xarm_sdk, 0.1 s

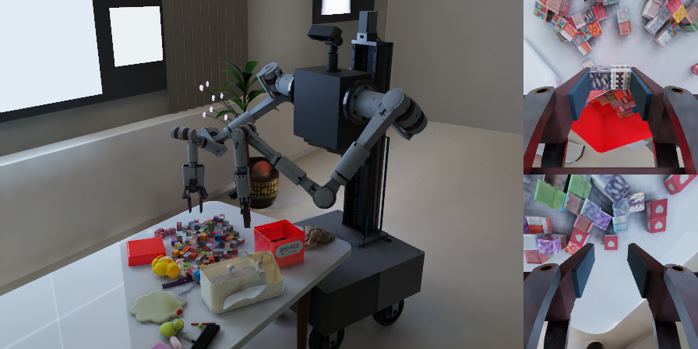R 498 -239 72, 0 0 -100, 80 -60 0, 37. L 468 111 146, -7 5 -100, -57 -82 0, 39. Camera 1330 1483 915, -52 -78 -34, -83 56 0
right.set_servo_cartesian([497.8, -238.8, 71.6, 180.0, 0.1, 53.4])
right.set_gripper_position(402)
left.set_servo_cartesian([467.5, 110.9, 146.4, 179.9, 5.0, -34.9])
left.set_gripper_position(427)

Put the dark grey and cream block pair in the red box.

right.set_servo_cartesian([497.8, -239.0, 71.4, 180.0, 0.2, 53.5])
right.set_gripper_position(409)
left.set_servo_cartesian([457.5, 120.4, 157.0, 179.8, 5.1, -32.7])
left.set_gripper_position(382)
